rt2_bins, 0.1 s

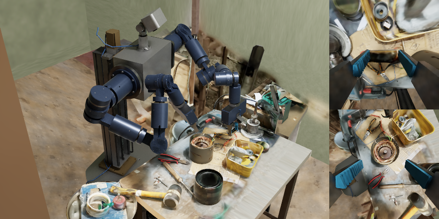R 396 -122 222, 24 35 -90, 83 -56 0, 81. L 551 73 108, 8 -3 -100, -25 -97 1, 54. Base. Head 5 58. Camera 945 -1456 1295, -38 73 -56, 89 46 0

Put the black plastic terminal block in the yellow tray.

0 128 128 128 128 128 128 33 130 126 127 126 128 118 218 128 128 128 128 128
